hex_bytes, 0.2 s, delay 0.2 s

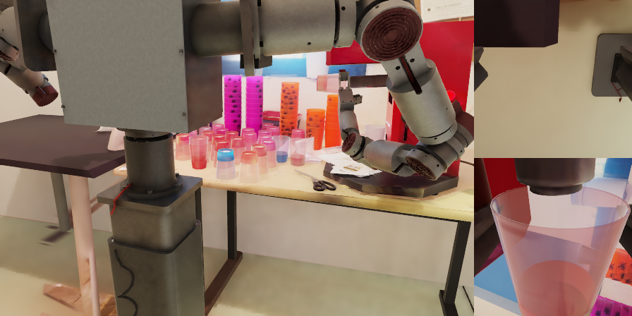R 356 134 1262, 14 -37 92, 13 93 35, 71. L -503 272 1239, -2 100 -3, 94 1 -34, 82. Camera 456, 0 30 95, 100 1 0

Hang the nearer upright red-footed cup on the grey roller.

88A7F97F580080080037280080080080080080001C
